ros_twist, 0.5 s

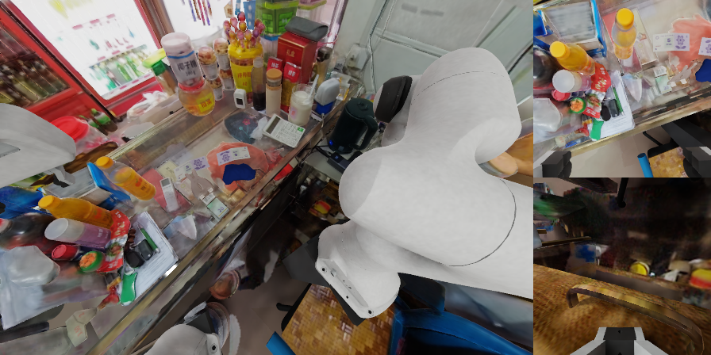R 32 -595 -260, -25 -49 -84, 81 36 -45, 0. L 325 236 362, -2 -1 -100, 1 -100 1, 78. Camera 59 -20 600, 42 -24 -88, -50 -87 0

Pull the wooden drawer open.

right_twist: {linear: {x: 0.000, y: 0.002, z: -0.010}, angular: {x: 0.00, y: 0.00, z: 0.00}}
right_gripper: {position: 0.000}
left_twist: {linear: {x: 0.000, y: 0.000, z: 0.000}, angular: {x: 0.00, y: 0.00, z: 0.00}}
left_gripper: {position: 0.078}
